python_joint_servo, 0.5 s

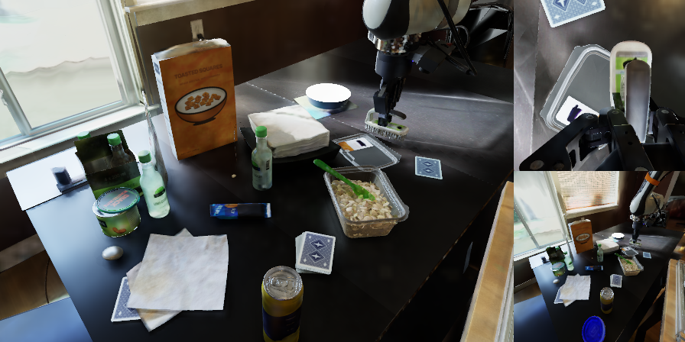R joints -7 14 -24 -141 8 151 -35, 391 -255 140, -7 1 -100, 2 100 0, 19. Camera 203 503 538, 49 -63 -61, -80 -60 -3
arm.servo_j([-0.128, 0.249, -0.415, -2.461, 0.140, 2.636, -0.616])
arm.gripper.move(0.019)

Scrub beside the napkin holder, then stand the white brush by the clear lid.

arm.servo_j([-0.286, 0.378, -0.395, -2.330, 0.235, 2.645, -0.838])
arm.gripper.move(0.000)
